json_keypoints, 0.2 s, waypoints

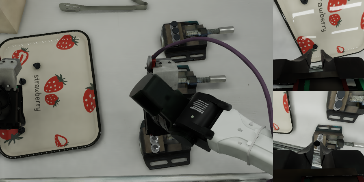R 210 -47 116, 43 21 -88, 20 -97 -14, 17. L 230 293 64, 36 -8 -93, -4 -100 7, 25. Camera -5 5 857, 37 -2 -93, -1 -100 2
{"right": {"points": [158.0, -72.5, 221.3, 206.5, -28.8, 118.9, 213.7, -64.8, 113.6]}, "left": {"points": [186.5, 302.1, 175.4, 228.7, 270.7, 65.3, 230.5, 315.3, 62.3]}}

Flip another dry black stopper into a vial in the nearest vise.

{"right": {"points": [157.6, -64.2, 217.4, 209.1, -40.7, 111.1, 213.2, -60.2, 110.6]}, "left": {"points": [183.9, 298.0, 168.8, 229.9, 273.0, 58.5, 231.4, 317.9, 58.1]}}
